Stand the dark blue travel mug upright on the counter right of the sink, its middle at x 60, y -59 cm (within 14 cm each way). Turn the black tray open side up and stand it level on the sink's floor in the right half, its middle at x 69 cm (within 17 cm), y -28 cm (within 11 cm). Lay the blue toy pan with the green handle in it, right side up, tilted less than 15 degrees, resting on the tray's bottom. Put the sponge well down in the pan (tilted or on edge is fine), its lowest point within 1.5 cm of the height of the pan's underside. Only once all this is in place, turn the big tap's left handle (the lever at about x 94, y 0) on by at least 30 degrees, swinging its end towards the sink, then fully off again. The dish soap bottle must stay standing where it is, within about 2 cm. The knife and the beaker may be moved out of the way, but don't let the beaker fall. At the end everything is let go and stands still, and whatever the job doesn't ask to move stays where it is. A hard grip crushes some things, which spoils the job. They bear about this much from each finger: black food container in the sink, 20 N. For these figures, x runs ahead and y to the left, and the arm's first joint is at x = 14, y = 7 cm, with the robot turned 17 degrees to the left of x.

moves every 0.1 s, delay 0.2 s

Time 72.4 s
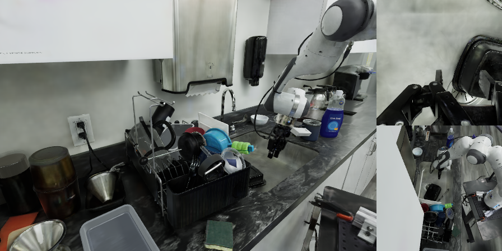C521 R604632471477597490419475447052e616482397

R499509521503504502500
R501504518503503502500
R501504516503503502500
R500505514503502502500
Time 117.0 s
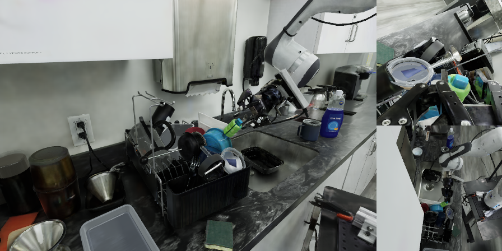C521 R536548390428531438444422526039e620445351

R499454498502502503500
R501466499501503503500
R501476499500503502500
R500485499499503502500
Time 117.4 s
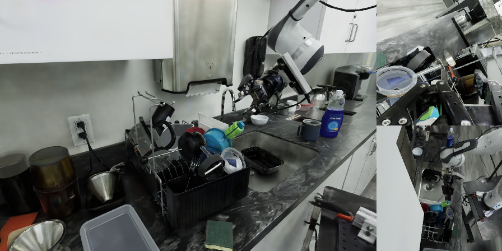C521 R536537390428532438445420523039e621443345

R500491499498503501500
R499493499498504501500
R499494499498504501500
R499494499498504501500
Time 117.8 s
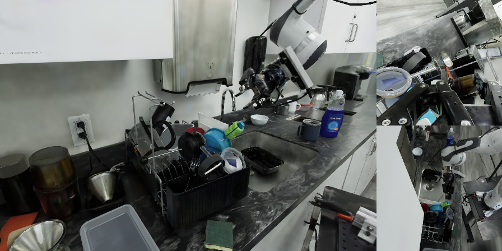C521 R536535390428532438445419522039e621442342

R499494499498504501500
R500494498498503501500
R500496497
R500497497
R500499498
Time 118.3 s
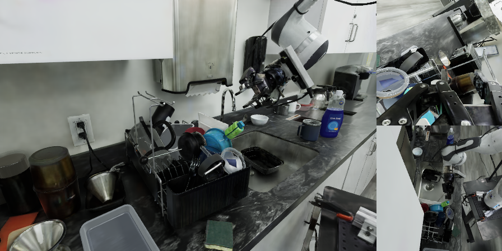C521 R536533390426530439447419525039e622442342

hold
hold
hold
hold
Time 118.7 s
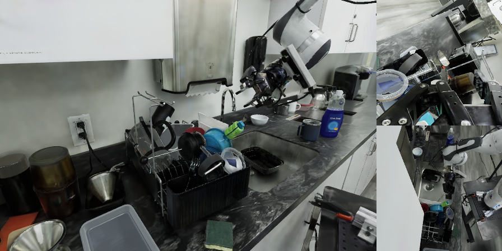C521 R536533389426530440447419526039e622442340

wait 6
R505505506499500499514
R511509511497500498514
R521521520494500495511
R529531527491499493500
